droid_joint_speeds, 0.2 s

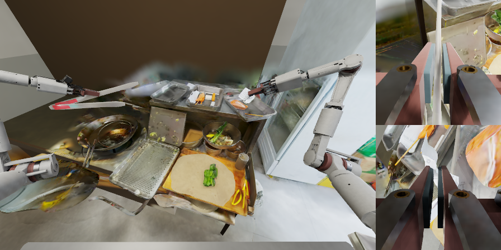R joints 165 -70 -78 -66 57 115 7, 714 -322 510, 44 71 -55, 32 -69 -65, 4. L joints -139 -62 80 -97 -68 101 26, 713 462 512, 60 -62 -50, -72 -69 -1, 7. Torso joints 617. Base. Head 0 38. Camera 112 -1 784, 78 0 -62, 0 -100 0

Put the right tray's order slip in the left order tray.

[0.07, 0.00, 0.00, 0.01, 0.00, 0.01, 0.01, 1.00, 0.02, 0.00, 0.00, 0.00, 0.00, 0.00, 0.01, 1.00, 0.012, 0.000, 0.000, 0.00, 0.00, 0.00]
